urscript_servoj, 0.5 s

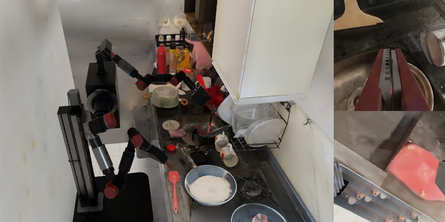R joints 111 -59 -74 -138 42 124 -19, 312 -399 77, 56 2 -83, 50 -81 31, 70. L joints -147 -121 126 -50 -3 63 -29, 662 -60 182, 62 -42 -66, -43 -89 17, 1. Camera 154 -1553 1226, 12 82 -56, 99 -14 0
servoj([1.9359, -1.0366, -1.2980, -2.4022, 0.7412, 2.1638, -0.3398]) # right
rq_move(0) # right
servoj([-2.5649, -2.1126, 2.2035, -0.8653, -0.0578, 1.1008, -0.5131]) # left
rq_move(251) # left

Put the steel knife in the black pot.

servoj([-2.4615, -2.0878, 2.2712, -0.7990, -0.0223, 0.9585, -0.5541]) # left
rq_move(255) # left
